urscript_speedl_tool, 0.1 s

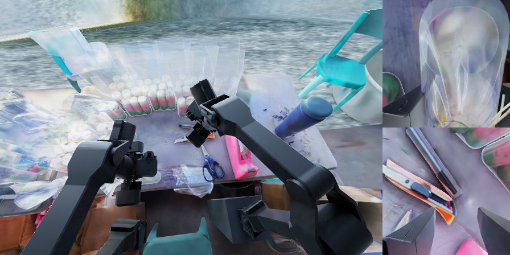R 61 498 265, -4 92 40, 67 -27 69, 34. L -182 525 80, 0 100 1, 9 1 -100, 38. Camera 635, 0 89 45, 100 0 0

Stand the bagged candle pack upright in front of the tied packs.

speedl(in_tool([0.020, -0.021, 0.048, -0.03, 0.04, -0.35]), a=5) # right
rq_move(152) # right
speedl(in_tool([-0.065, 0.000, 0.000, 0.04, -0.01, -0.08]), a=5) # left
rq_move(173) # left
